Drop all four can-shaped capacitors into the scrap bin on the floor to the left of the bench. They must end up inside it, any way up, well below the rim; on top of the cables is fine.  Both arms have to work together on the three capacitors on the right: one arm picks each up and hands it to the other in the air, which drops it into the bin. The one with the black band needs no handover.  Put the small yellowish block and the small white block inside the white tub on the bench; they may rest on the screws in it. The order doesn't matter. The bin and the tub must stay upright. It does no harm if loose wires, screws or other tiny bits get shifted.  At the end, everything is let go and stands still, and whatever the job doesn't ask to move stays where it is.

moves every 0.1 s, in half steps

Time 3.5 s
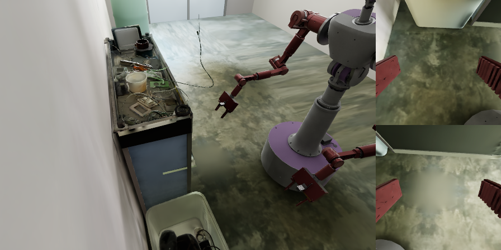C543 R561778576449583479462500593092e682706630 L647782400445582482464497593092e775704441 E500542

R492492516499502502500e499498508 B500500499
R463466561496510505500e494494532 L498496495
R436432621492520510500e490488565 L498496495
R410388675488528519500e488476596 L498498495
R397340709486530525500e488462620 L498498495
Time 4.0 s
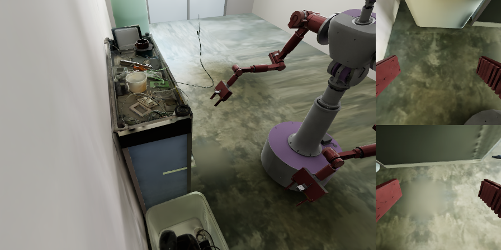C543 R548761604439577483477503597092e681702646 L647782400445582482464497593092e775704441 E500542

R394286723486528531500e482446635 L499498497
R437358630491516522500e490464582
R445330618492512525500e490452586
R438228645486512535500e485420623
R455298600493508529500e486442585
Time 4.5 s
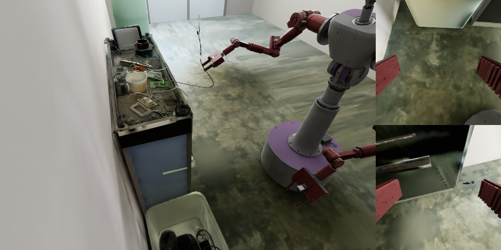C543 R529708644418556487490509599092e677687674 L647782400445582482464497593092e775704441 E500542

R475294563495500528500e488434579
R482200553492494538500e481396606
R489292528496496526500e485430567
R508304495499490525500e486426559
R527242463497482531500e480394574
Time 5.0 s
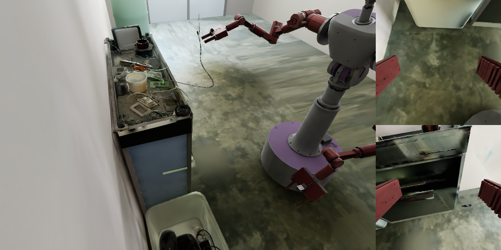C543 R527660651409538481484511598092e674670692 L647782400445582482465497593092e775704441 E500542

R542228435500476534500e474380572
R550294421503476525500e478398552
R545354427502480516500e481422533
R531416452501488509500e489454517
R514464480500496504500e495482507
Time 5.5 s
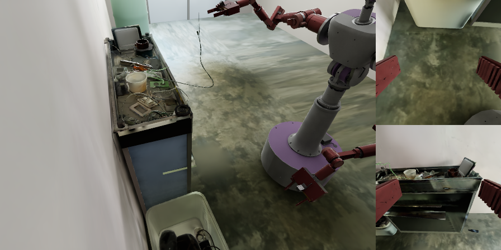C543 R536610636408519465466505594092e669647704 L646782400445582482465497593092e775704441 E500542

R504488495
R503492499
R503492499
R501494496
R501494496
R503496499
hold
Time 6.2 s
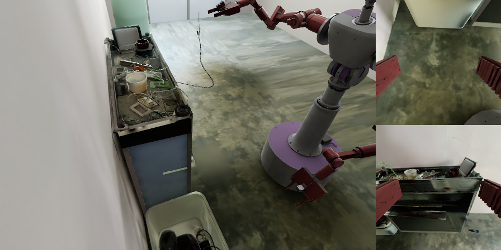C543 R537610635408519465465505594092e669646705 L646782400445582482465497593092e774705441 E500542

hold
L492498503e494502498
L472494517504504500500e478504496
L443486536508508501500e456508492
L414472555510512502500e434508487
L392460574513518501500e414508484
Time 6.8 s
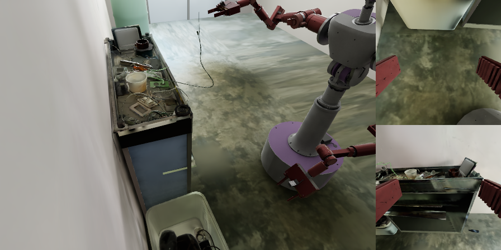C543 R537610635408519465465505594092e669646705 L634778409444582491471491595092e763706439 E500542

L377446590515524501500e398504480
L363426606514530501500e380496477
L358406619514536501500e366486474
L360386630512542502500e356474472
L372368637508546501500e349460474
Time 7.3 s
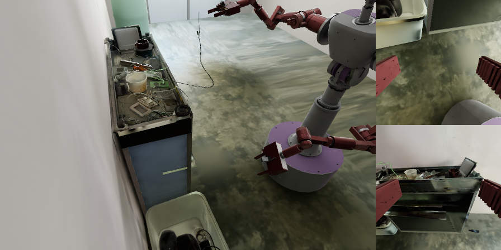C543 R537610635408519465465505594092e669646705 L599756440446582520503479598092e730702432 E500542

L388352639504552500500e345442474
L406340637501556498500e342424475
L431332628496558499500e348408478
L454328617492560499500e357394481
L479334599486560497500e370380486
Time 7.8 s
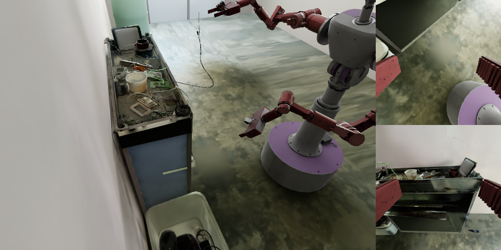C543 R537610635408519465465505594092e669646705 L581715474466584542552480583092e692680427 E500542

L499334585482560495500e379368492
L514338568478556496500e394360497
L527346551476554495500e411356502
L538356536474550494500e427358506
L543366521474544494500e444362511
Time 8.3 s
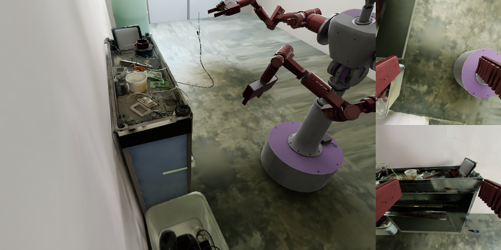C543 R537610635408519465465505594092e669646705 L588676489492594534586489550092e668645427 E500542

L547376512474540494500e458370514
L545386505477534493500e470378516
L543400500479528494500e481392516
L537416497481522495500e488410515
L531432497484518496500e494428515
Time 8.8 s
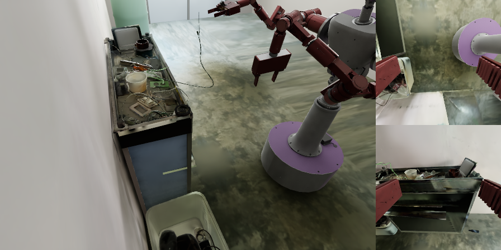C543 R537610635408519465465505594092e669646705 L600650490505599516596491526092e661617430 E500542

L525450497490512498500e498450510
L514470497494506498500e500472506
L504488500e500488504
hold
hold
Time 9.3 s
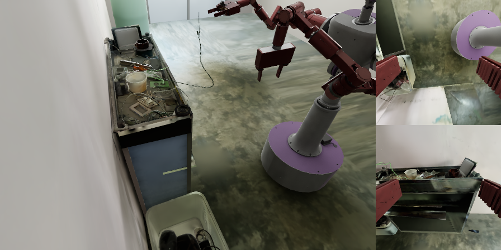C543 R537610635408519465465505594092e669646705 L603645490507599512597491522092e661611432 E500542

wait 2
B505500499
B510499499
B515499499
B518499499
B520499499
B520498499
